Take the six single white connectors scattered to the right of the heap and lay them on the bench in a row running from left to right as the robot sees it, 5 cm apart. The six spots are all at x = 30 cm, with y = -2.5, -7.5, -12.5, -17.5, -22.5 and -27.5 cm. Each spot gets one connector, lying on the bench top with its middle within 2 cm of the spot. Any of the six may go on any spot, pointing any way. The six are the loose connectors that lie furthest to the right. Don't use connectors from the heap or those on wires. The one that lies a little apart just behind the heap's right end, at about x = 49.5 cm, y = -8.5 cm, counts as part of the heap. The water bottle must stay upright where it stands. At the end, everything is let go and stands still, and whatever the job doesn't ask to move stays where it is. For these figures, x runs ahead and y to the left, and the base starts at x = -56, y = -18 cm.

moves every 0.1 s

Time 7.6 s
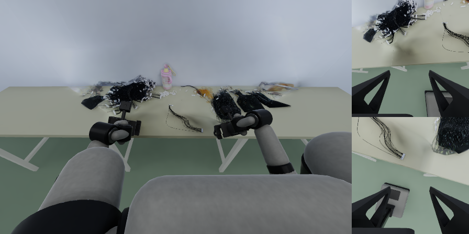C546 R562632352487589544596500527089e586601260 L441617353487567573598521498089e435598242

B518506500
B518507500
B518507499
B518507499
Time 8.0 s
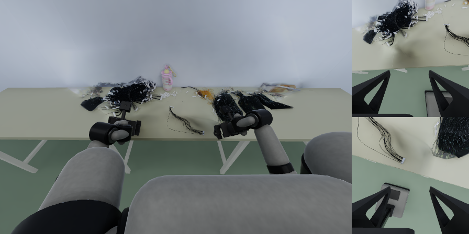C546 R560632352487589544596500527089e584602260 L439618353487567573598521498089e433598242

B518506500
B518506500
B518506499
B518506499
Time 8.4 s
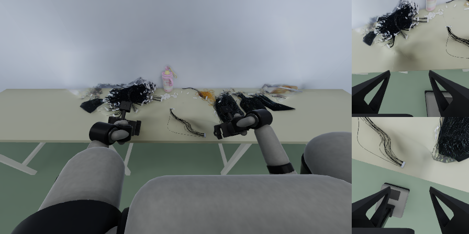C546 R563631351487589544596500528089e588600259 L442616351487567573598521499089e437597239

B518506500
B518506500
B519507499
B519507499
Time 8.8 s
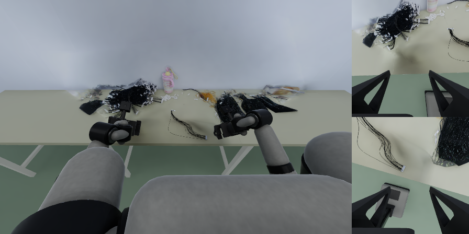C546 R559632349487589544596500527089e583602256 L438618350487567573598521498089e433598238

B519507500
B518506500
B518506499
B518506499
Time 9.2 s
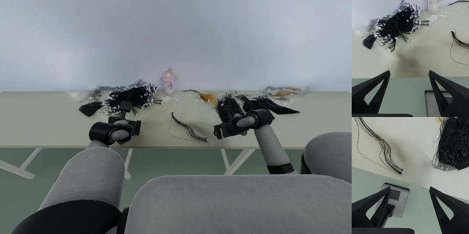C545 R561633352487589544596500529089e587602260 L440618352486567573598521499089e436599240

B518506500
B518507500
B518507499
B518507499
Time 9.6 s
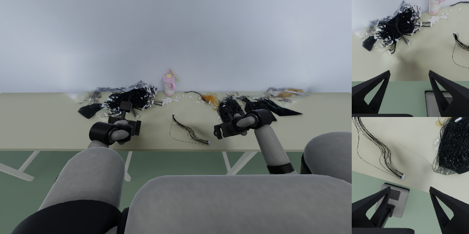C546 R560633349487589544596500527089e583603257 L439619350487567573598521498089e433599239

B518506500
B518506500
B518506499
B518506499
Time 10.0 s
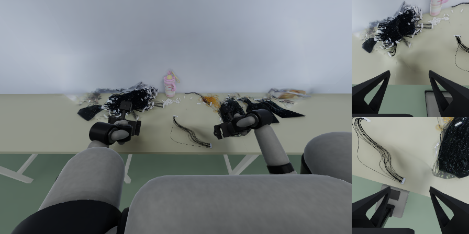C546 R559635351487589544596500528089e584604259 L438620350486567573598521499089e433600239

B518506499
B518506500
B518507500
B518507499
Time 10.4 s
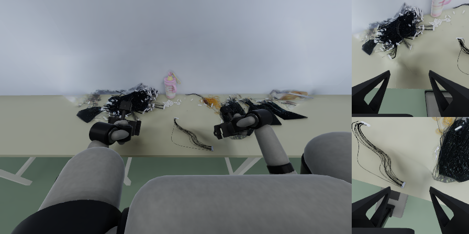C546 R564632349487589544596500527089e588601256 L443617350487567573598521498089e437597238

B518507499
B519506500
B519506500
B519506499
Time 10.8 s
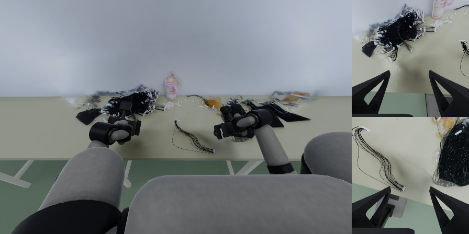C546 R566636347488589544596500527089e589605255 L445622349488567573598521498089e438602237

B518506499
B518506500
B518506500
B518507499
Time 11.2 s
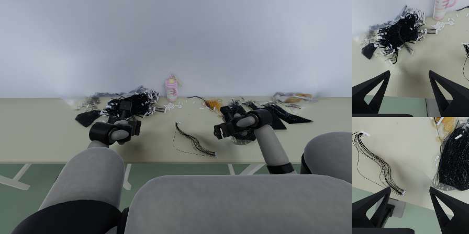C545 R556631351488589545596500527089e580601259 L435617353488567573598521497089e429597242

B518507499
B518507499
B518506500
B518506500
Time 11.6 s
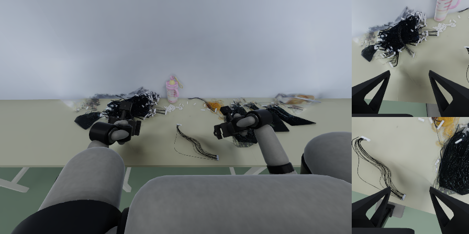C546 R559632356487589544596500529089e584601264 L438617355486567573598521499089e434598244

B518506499
B518506499
B518507500
B518507500
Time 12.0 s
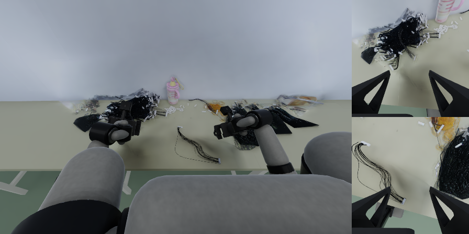C546 R563634351488589545597500526089e586603258 L442620353488567574598521497089e435600242

B518507499
B518506499
B518506500
B518506500
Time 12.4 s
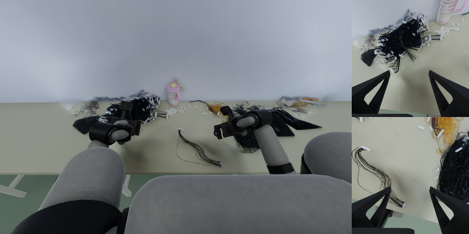C546 R560633349488589545596500527089e583603256 L439619351488567573598521497089e432599239

B519506499
B519506499
B519506500
B518507500
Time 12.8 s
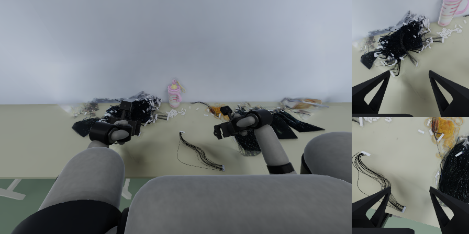C546 R563632353487589544596500528089e587601260 L442617353487567573598521498089e437598242

B518507499
B518507499
B518506500
B518506499
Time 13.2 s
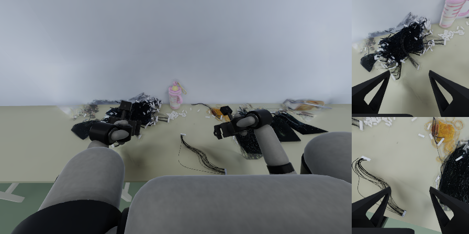C547 R562635348488589545596500526089e585604256 L441620351488567574598521497089e434601239

B518506499
B518506500
B518506500
B518507499
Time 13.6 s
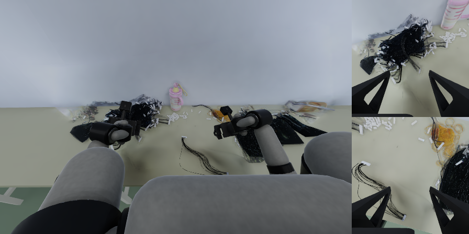C546 R566632353487589544596500528089e590601261 L445618354487567573598521498089e439598242

B518507499
B518507499
B518506500
B518506500
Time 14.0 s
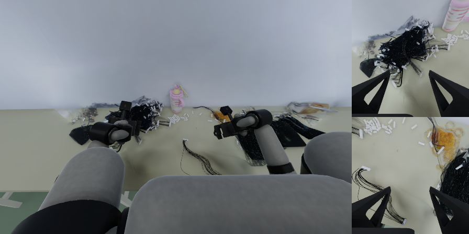C546 R561631351488589545596500527089e584600258 L440616353488567573598521497089e434597241

B518506500
B518506500
B518506499
B518506499
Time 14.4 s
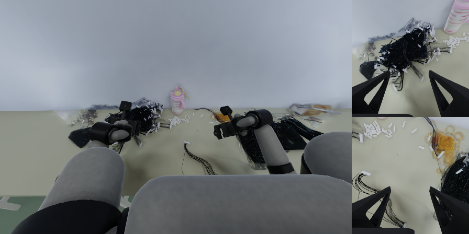C546 R562634350487589544596500527089e585604258 L441620352487567573598521498089e435600240

B518507500
B518507500
B518507499
B519506499
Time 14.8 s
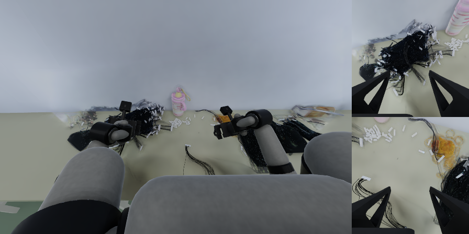C547 R564632351487589544596500529089e589602259 L443618350486567573598521499089e439598239

B519506499
B519506500
B518506500
B518507499
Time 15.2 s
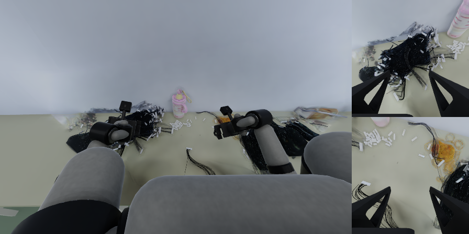C546 R565632350488589545597500526089e588602257 L444618352488567574598521496089e437598241

B518507499
B518507500
B518506500
B518506500
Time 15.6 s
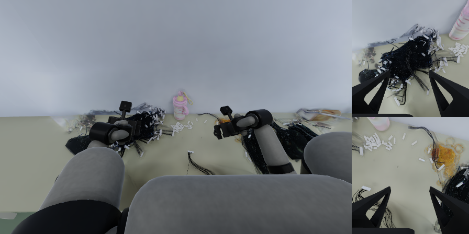C546 R565632351487589544596500527089e588602258 L444618352487567573598521498089e438598241

B518506499
B518506499
B518506499
B518506499
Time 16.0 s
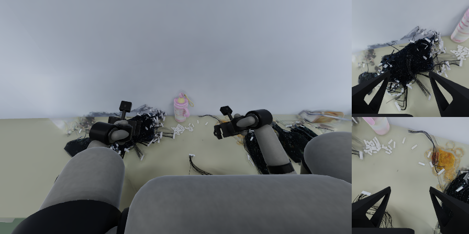C546 R557633353488589544596500527089e580602260 L436618354488567573598521497089e429599243

B518507500
B518507500
B518507500
B518506499
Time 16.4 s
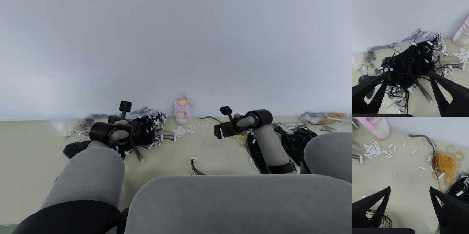C546 R561632351487589544596500528089e585601259 L440617352487567573598521498089e435598240

B518506499
B518506500
B518506500
B518506499
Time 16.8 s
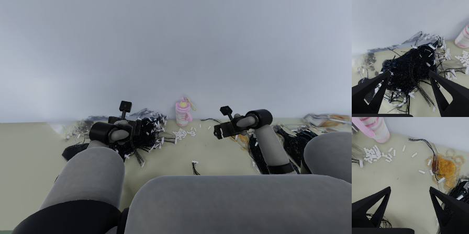C546 R562633351487589544596500529089e588602260 L441618351486567573598521499089e437599239

B518507499
B518507500
B518507500
B519506499
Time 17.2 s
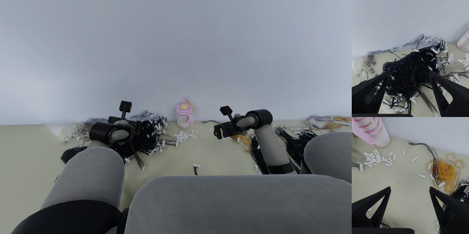C546 R562635351488589544596500527089e585604259 L441620352488567573598521498089e434600241

B519506499
B519506500
B518506500
B518507499
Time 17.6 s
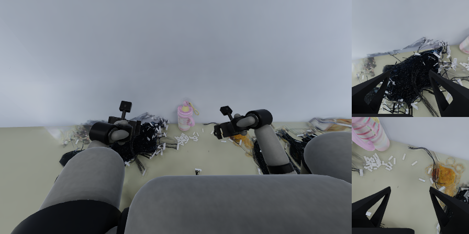C546 R560633350487589544596500528089e584602258 L439618351487567573598521498089e433598239

B518507499
B518507499
B513505500
B509503500
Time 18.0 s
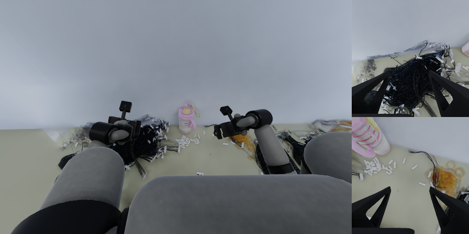C546 R565635348487589544596500528089e590604256 L444620348487567573598521499089e439600236

hold
hold
hold
hold
hold
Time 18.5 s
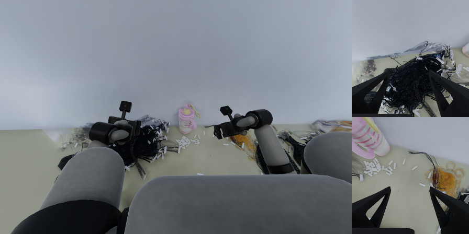C546 R565635348487589544596500528089e590604256 L444620348487567573598521499089e439600236

R502500500500500500460
R505501500500501500460
R510504501499506500468
R512506501498512500489
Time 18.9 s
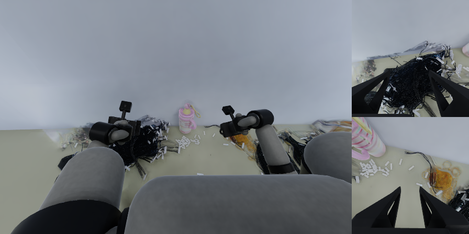C546 R568635349490589545597499525043e590604256 L444620348487567573598521499089e439600236

R513510500498515501500
R514513500497516501500
R517515500497518500500
R515512500497518501500
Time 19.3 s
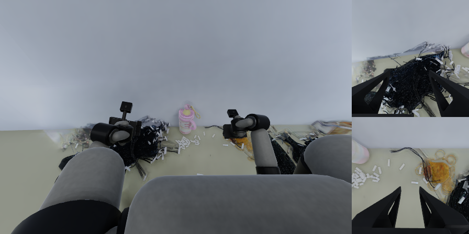C547 R571642349501590544600499500042e572609255 L441621351489566574598521496089e433601239

R515512501498519502500
R515515500497519501500
R513516500497520502500
R513515501498520502500
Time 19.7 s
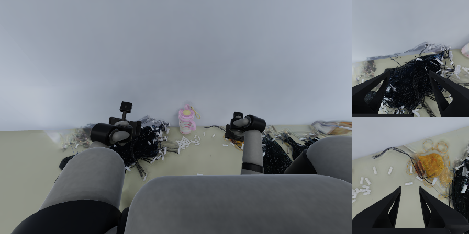C547 R579649350513591538595499469042e554611260 L440621351489566574598521497089e433601239

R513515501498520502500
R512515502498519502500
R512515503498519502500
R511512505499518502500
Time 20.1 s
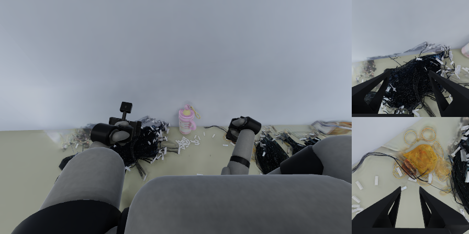C547 R585656349522593530583499444042e541608267 L440622351489566574598521497089e433601239

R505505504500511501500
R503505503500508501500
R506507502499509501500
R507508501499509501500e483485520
